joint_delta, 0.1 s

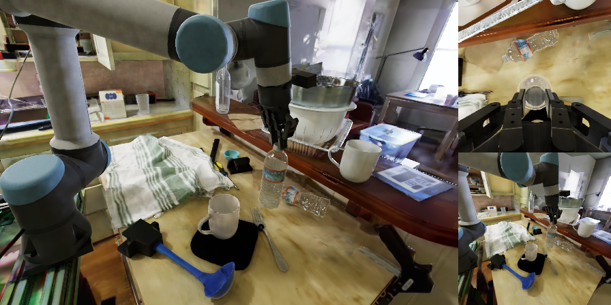R joints -222 -87 101 -116 -82 -30, 523 -249 265, 25 -5 -97, -19 -98 0, 26. Camera 103 -602 495, 53 71 -46, 82 -58 5

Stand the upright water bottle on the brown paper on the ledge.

R543459453584492521475
